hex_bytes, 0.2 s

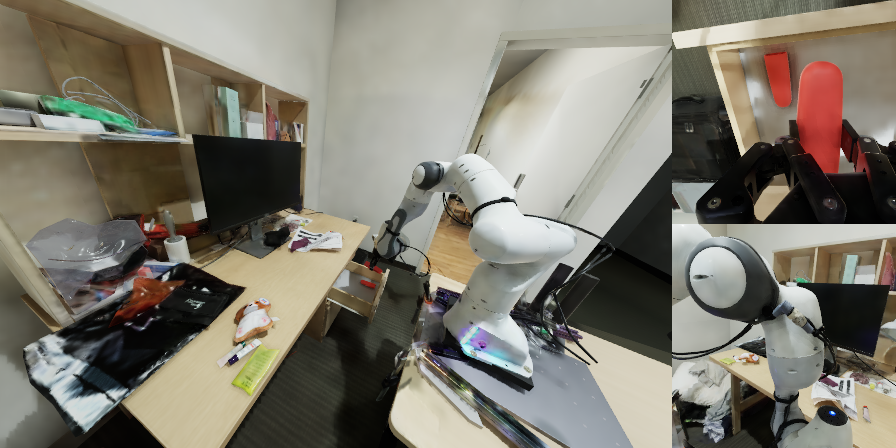R 317 706 960, -6 98 17, -53 11 -84, 40. Camera 554, 5 42 91, 99 -12 0

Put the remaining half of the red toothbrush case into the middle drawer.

82A8329607F87F77E1FFF
